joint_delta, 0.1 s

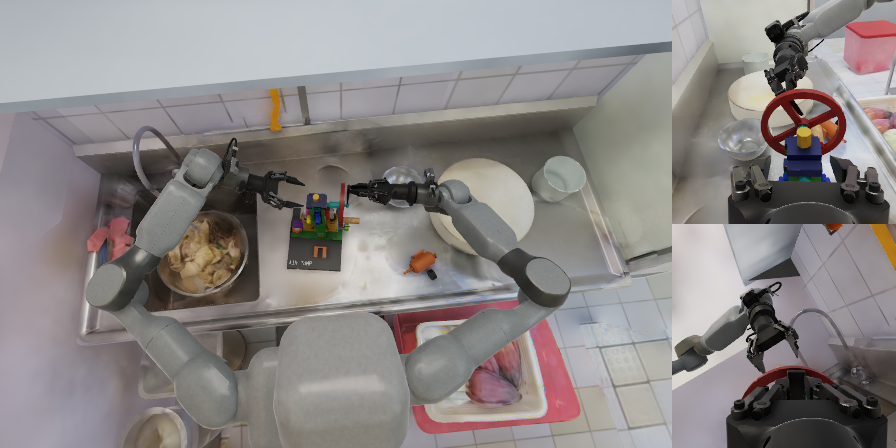R joints 19 24 -71 82 102 -6 -65, 519 -118 341, 15 99 2, 87 -12 -48, 19. L joints -27 -44 55 -78 -56 14 69, 514 32 344, -10 -86 -51, -99 13 -2, 68. Camera 75 -44 1285, 34 -2 -94, -10 -100 -2

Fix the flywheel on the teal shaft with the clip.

R499505501504503502504481 L500500500500500500500501
